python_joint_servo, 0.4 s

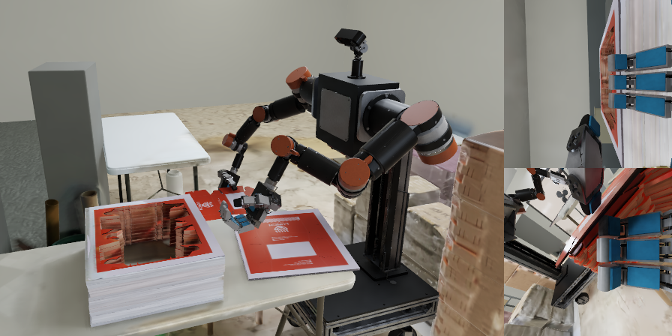R joints 142 -40 -50 28 -143 -43 153, 322 -584 -126, -35 93 -5, -2 4 100, 0, tips -105 -65 137, -78 -79 107, -50 -87 91, -26 -104 88. L joints -144 -87 -44 75 -19 -91 -42, 615 270 213, 91 2 41, 37 -49 -79, 29, tips -100 67 135, -94 108 131, -68 123 129, -39 133 121. Camera 1035 1614 867, -32 -88 -34, -94 34 0
right.servo_j([2.483, -0.693, -0.869, 0.495, -2.488, -0.756, 2.672])
right.gripper.move(0.000)
right.move_thumb(-0.105, -0.065, 0.137)
right.move_index(-0.078, -0.079, 0.107)
right.move_middle(-0.050, -0.087, 0.091)
right.move_ring(-0.026, -0.104, 0.088)
left.servo_j([-2.522, -1.513, -0.765, 1.312, -0.324, -1.596, -0.735])
left.gripper.move(0.029)
left.move_thumb(-0.100, 0.067, 0.135)
left.move_index(-0.094, 0.108, 0.131)
left.move_middle(-0.068, 0.123, 0.129)
left.move_ring(-0.039, 0.133, 0.121)

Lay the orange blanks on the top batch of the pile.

right.servo_j([2.449, -0.743, -0.913, 0.431, -2.478, -0.733, 2.760])
right.move_thumb(-0.104, -0.063, 0.138)
right.move_middle(-0.049, -0.086, 0.089)
right.move_ring(-0.026, -0.103, 0.087)
left.move_middle(-0.068, 0.122, 0.129)
left.move_ring(-0.038, 0.132, 0.120)
